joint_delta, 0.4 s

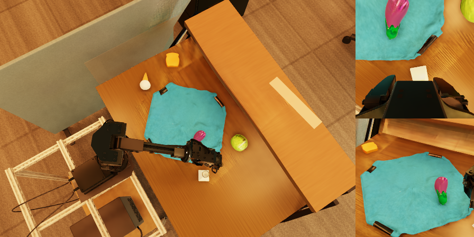R joints -37 9 14 1 66 -83, 257 -191 101, 0 1 -100, 71 -70 -1, 55. Camera 126 -223 986, 15 23 -96, 84 -54 0

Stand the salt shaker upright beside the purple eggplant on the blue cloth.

R467504488500506413501
